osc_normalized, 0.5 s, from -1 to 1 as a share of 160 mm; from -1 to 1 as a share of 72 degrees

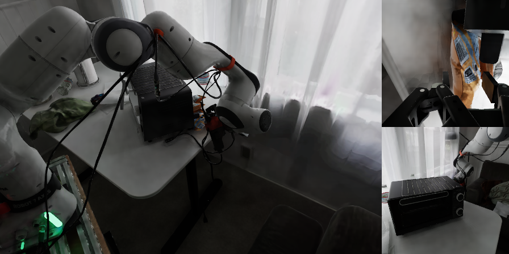R 643 70 33, 0 87 -49, 4 49 87, 47. Camera 149 -568 646, 42 66 -62, 81 -58 -7

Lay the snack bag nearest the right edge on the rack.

[0.003, 0.018, 0.002, 0.001, -0.002, -0.001, -0.07]
